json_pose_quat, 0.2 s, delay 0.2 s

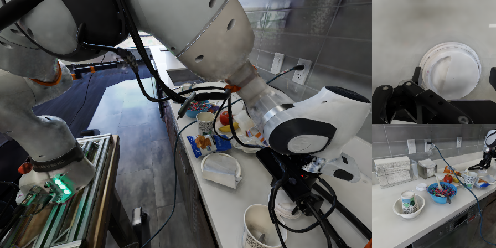R 651 -238 28, -3 1 -100, 1 100 1, 88. Camera 315 -445 496, 17 81 -55, 97 -23 -3
{"arm": {"position": [0.651, -0.238, 0.028], "rotation": [0.015, -0.005, -1.000, -0.005], "gripper": 0.088}}

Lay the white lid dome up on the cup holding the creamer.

{"arm": {"position": [0.657, -0.240, 0.013], "rotation": [0.002, -0.005, -1.000, -0.002]}}
